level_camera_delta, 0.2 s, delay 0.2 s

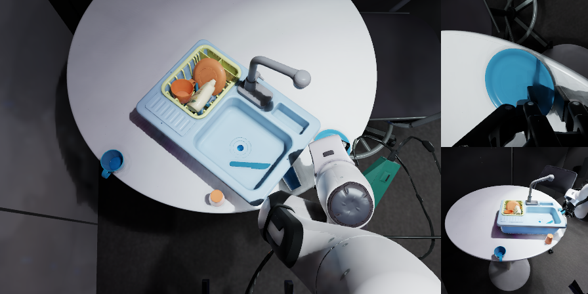R 277 800 210, 23 86 45, -39 50 -77, 25. Camera 821, 0 96 29, 100 0 0

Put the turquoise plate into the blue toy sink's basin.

R497506498500500500475
